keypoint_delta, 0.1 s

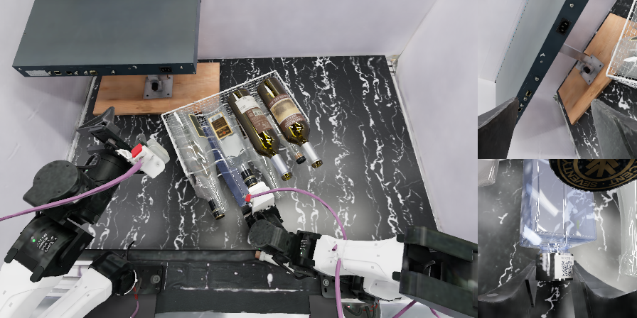R 32 748 197, -38 48 79, 88 -8 47, 33. L -231 462 288, 31 9 95, 49 84 -24, 77. Camera 789, -2 91 42, 100 2 0

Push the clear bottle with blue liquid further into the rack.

R492492497540502519483506485 L500500500503503499498496501
